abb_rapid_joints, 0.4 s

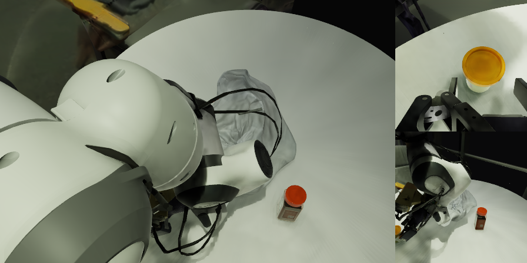R joints -2 35 1 -123 37 119 19, 399 109 40, -47 55 -69, 77 64 0, 69. Camera 249 -186 873, 40 33 -85, 63 -78 0
MoveAbsJ [-2.3,35.2,0.6,-123.3,36.5,118.9,19.0], vmax, fine, tool0;
g_MoveTo 68.5;

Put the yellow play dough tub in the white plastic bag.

MoveAbsJ [-1.5,35.8,1.1,-125.3,37.6,122.7,18.1], vmax, fine, tool0;
g_MoveTo 68.2;
